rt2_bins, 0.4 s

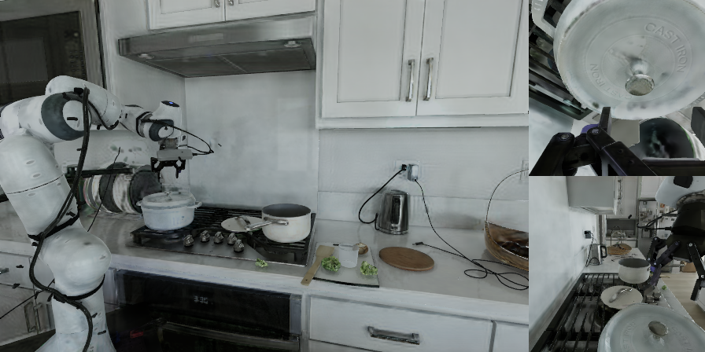R 352 440 273, 3 43 -90, -100 7 0, 74. Camera 52 -815 476, 54 83 -16, 84 -55 -1

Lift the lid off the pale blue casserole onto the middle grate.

0 131 147 89 127 129 129 79
